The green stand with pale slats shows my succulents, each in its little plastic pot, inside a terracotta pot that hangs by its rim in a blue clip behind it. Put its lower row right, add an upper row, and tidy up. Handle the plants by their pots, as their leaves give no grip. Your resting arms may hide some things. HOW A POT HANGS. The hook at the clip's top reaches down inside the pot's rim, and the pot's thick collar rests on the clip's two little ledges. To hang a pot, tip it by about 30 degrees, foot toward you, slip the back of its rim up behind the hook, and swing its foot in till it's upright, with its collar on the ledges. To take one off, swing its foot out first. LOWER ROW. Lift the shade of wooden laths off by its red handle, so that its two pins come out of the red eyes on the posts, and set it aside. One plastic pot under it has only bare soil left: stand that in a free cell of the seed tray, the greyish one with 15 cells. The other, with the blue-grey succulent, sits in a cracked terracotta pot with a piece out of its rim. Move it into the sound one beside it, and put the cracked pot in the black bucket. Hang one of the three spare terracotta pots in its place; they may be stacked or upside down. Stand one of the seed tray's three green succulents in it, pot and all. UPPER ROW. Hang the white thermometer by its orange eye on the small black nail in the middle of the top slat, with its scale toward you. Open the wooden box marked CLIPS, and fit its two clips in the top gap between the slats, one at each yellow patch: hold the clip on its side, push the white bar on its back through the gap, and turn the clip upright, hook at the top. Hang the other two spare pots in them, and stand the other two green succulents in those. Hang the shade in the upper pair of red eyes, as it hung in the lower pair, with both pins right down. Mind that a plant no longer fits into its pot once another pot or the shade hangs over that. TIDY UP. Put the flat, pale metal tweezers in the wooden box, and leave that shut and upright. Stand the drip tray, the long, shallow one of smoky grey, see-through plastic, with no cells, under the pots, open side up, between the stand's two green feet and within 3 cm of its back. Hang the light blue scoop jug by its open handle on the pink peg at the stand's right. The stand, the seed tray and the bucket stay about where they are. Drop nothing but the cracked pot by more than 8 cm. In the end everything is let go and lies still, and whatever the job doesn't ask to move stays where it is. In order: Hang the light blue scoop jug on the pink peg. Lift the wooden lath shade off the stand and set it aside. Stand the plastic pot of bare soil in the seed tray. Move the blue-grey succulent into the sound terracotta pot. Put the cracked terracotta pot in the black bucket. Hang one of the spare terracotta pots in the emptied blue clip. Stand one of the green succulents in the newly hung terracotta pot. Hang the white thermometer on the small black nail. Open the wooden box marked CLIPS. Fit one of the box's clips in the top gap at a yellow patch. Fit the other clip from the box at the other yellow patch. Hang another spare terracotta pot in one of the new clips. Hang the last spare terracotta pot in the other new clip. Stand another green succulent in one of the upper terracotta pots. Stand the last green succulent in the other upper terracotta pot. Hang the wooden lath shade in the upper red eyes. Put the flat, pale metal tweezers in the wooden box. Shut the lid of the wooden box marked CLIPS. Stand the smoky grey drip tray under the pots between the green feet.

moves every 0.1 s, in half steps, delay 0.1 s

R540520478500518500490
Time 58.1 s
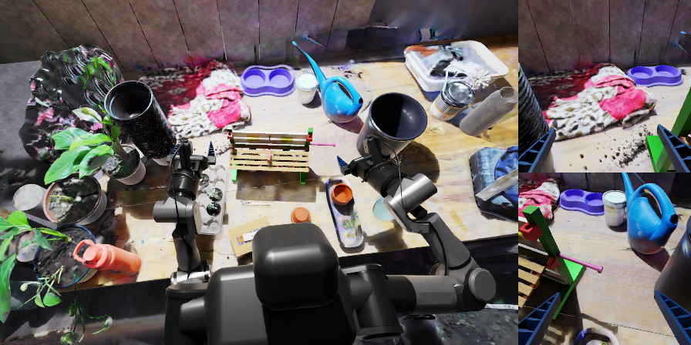C567 R581727368473559577594498534101e632705260 L445726380504523597600500495101e445753265

R579540459498536500490
R595556443496542502483
R595552443496542502488
R597554443496544502483
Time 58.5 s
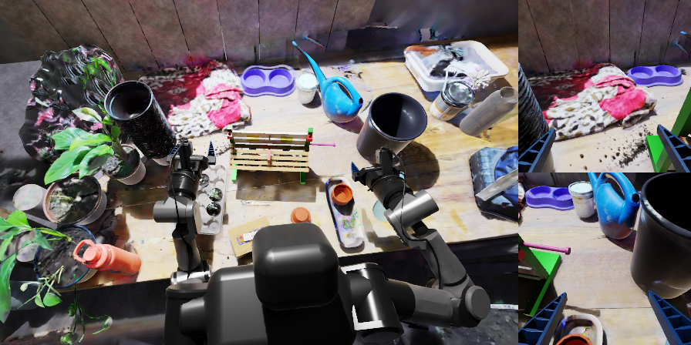C567 R596734360492559581599499511085e630712250 L445726380504523597600500495101e445753265

R595550445496544502489
R595552443496544502483
R595552443498542500488
R595554443496542502483
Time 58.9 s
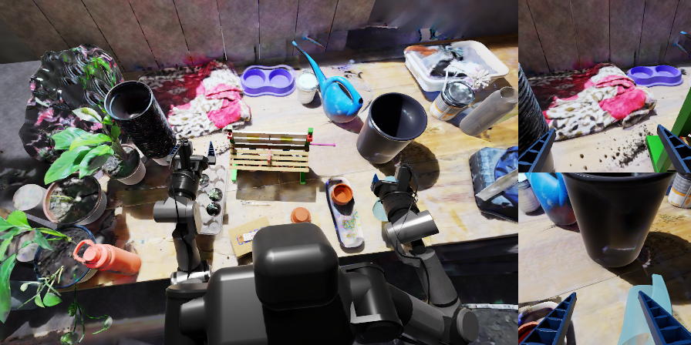C567 R616744350517560578598499480064e624720237 L445726380504523597600500495101e445753265

R593554441496544502489
R557534465498526502494
R515516487498508502500
hold
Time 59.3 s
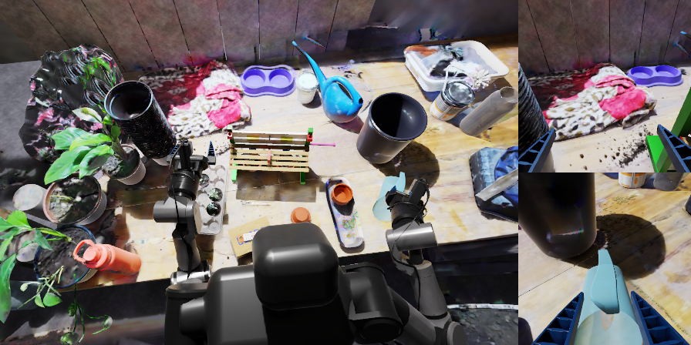C567 R630751341533561572591500458051e618725230 L445726380504523597600500495101e445753265

hold
hold
hold
R504514518500498500500
R507528534500498498500
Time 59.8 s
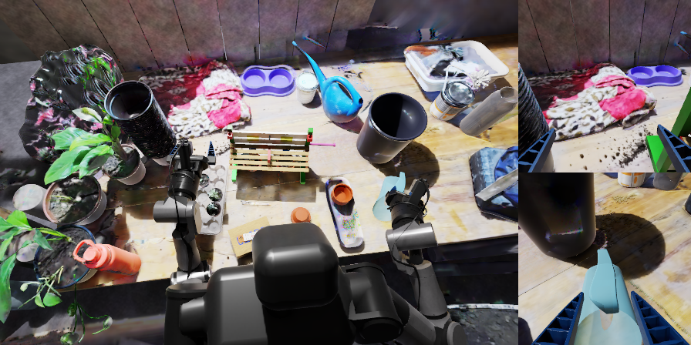C567 R630752341533561572591500458051e618725230 L445726380504523597600500495101e445753265

R507526534
R504518526
R508514521
R510514519
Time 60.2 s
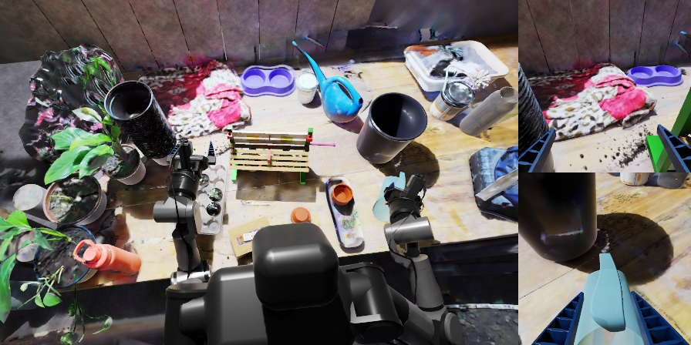C567 R632756347533561572591499459051e618728234 L445726380504523597600500495101e445753265

R505508514500498498460
R501502506500498498460
R500498502500500500462
R500498500500500500466
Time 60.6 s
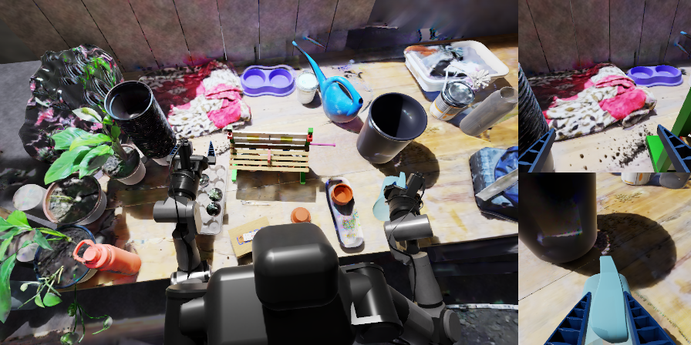C567 R633758349533561572591499459035e619728236 L445726380504523597600500495101e445753265

R500498500500500500466
R500498500500500500466
R500498500
R502500500
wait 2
R500466500
R500432500
R487414509502494498490
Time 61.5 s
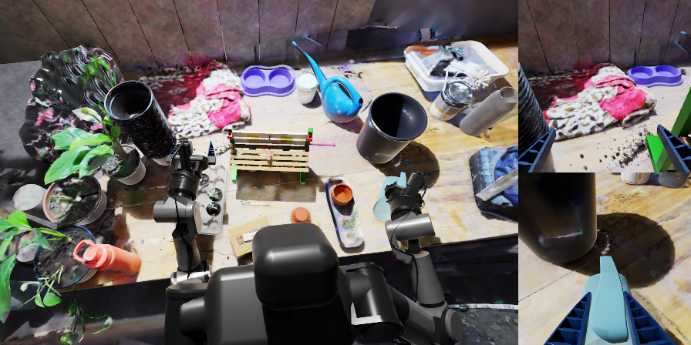C567 R632755349533562571591499459035e620726237 L445726380504523597600500495101e445753265

R469418515500488500490
R432440526494476505490e542442538
R405458537493466507490e543434548
R393470540491460507490
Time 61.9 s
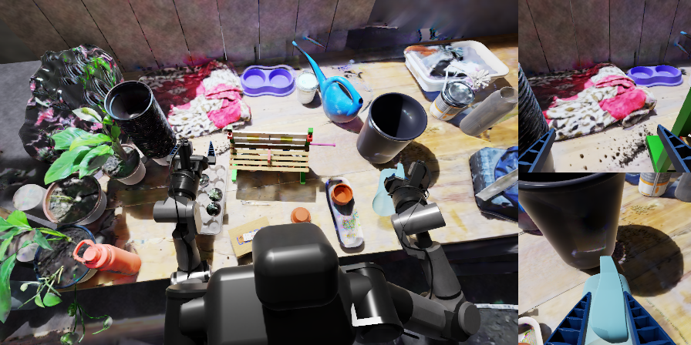C567 R622741352522565573595501470035e627717244 L445726380504523597600500495101e445753265

R393476540491460509490
R393478540493462509490
R391482540491462509490e518432567
R389488540491460509490e512426571
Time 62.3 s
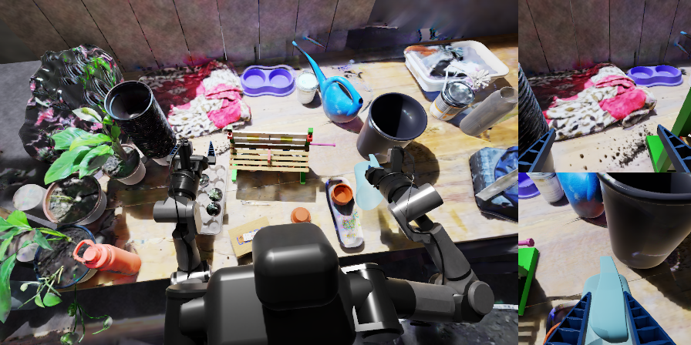C567 R603738359500570571600506494035e632708255 L445726380504523597600500495101e445753265

R393494540491460507490
R391498538491462507490
R391494540491462509490
R434492528496476504490
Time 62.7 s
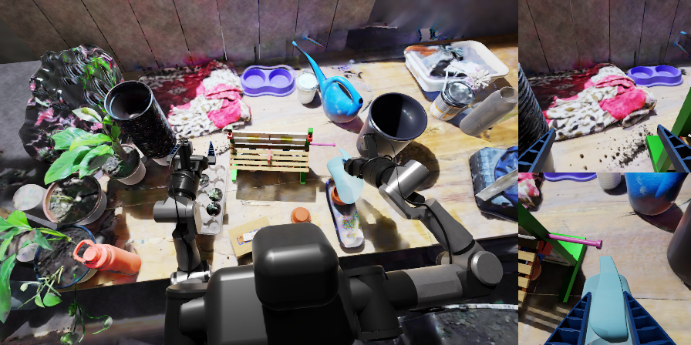C567 R577737366473575560596514525035e633695270 L445726380504523597600500495101e445753265

R479490516502494502490
R498498504
hold
hold
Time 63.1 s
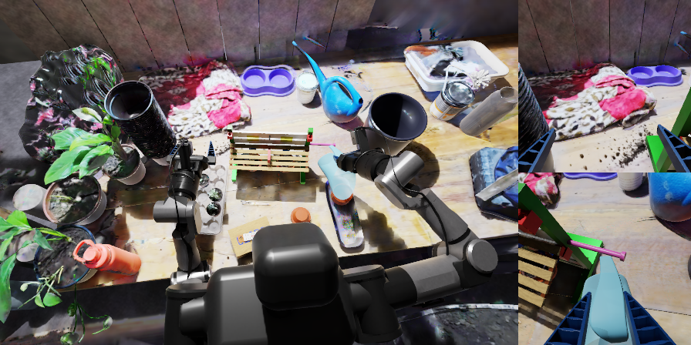C567 R572736369468575558594516531035e631694277 L445726380504523597600500495101e445753265

hold
R491504517502498500490
R485508533506496497490
R480508542506496497490
R478510542506496499490
R478512544
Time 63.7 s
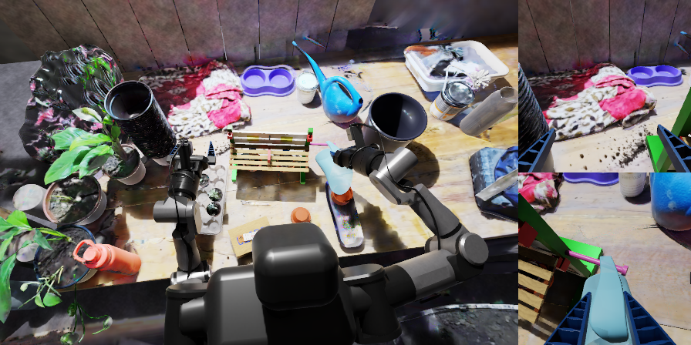C567 R569738376468574560593513533035e628698282 L445726380504523597600500495101e445753265

R478514546
R478514546
R476516548
R480516542
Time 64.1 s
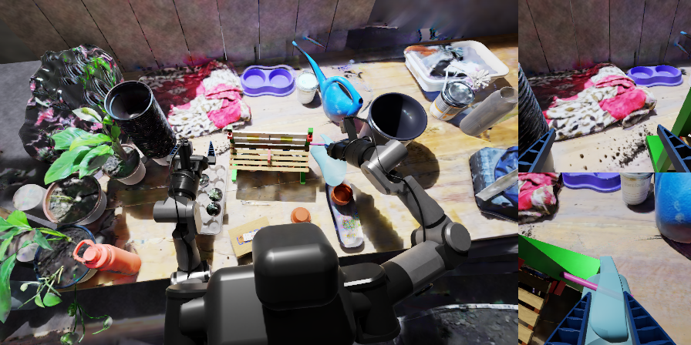C567 R566741384468573561593513534035e624703288 L445726380504523597600500495101e445753265

R481516536
R488516523
R491514511
R496510504
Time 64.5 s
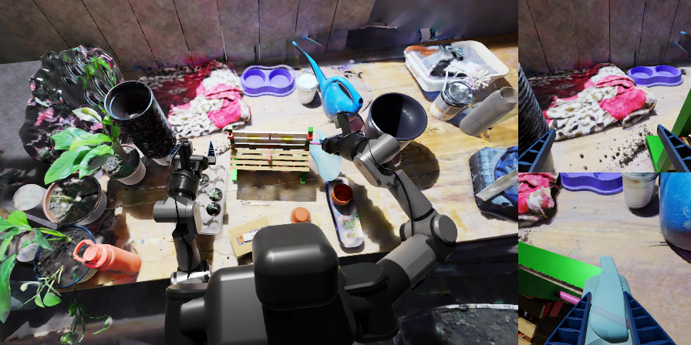C567 R563744390467573560593513534035e619706294 L445726380504523597600500495101e445753265

R498508502
R498508500
R498508498
R498508498
R498508498
R498508498
R498508498
R498508498
R498508498
R498508498
R498508498
R498508498
R498508498500498498516
R498506498500498498516
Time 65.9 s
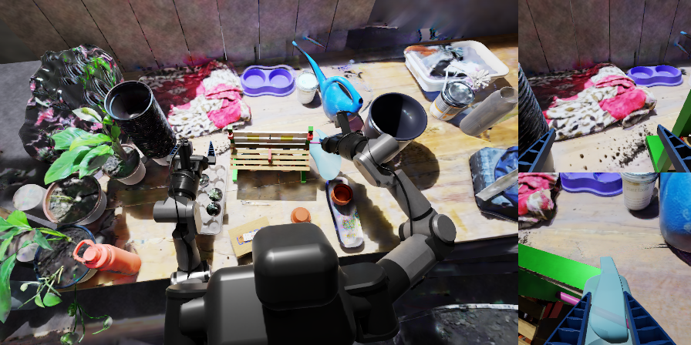C567 R562744391468572561593513534035e618707294 L445726380504523597600500495101e445753265

R498506498498500500514
R500504498
R500504498
R500504498
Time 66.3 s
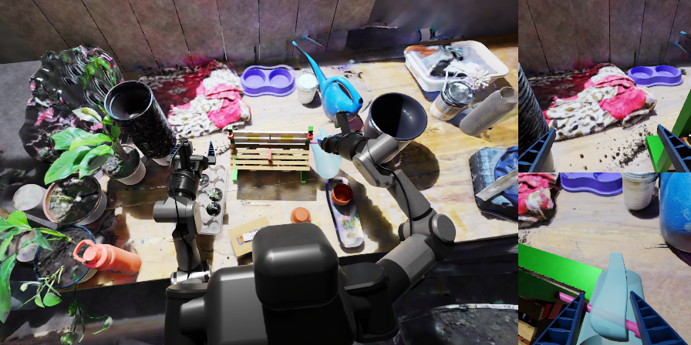C567 R562745392468572561593513534049e618707294 L445726380504523597600500495101e445753265

R500504498
R510478477
R520454456
R519446442518488500500
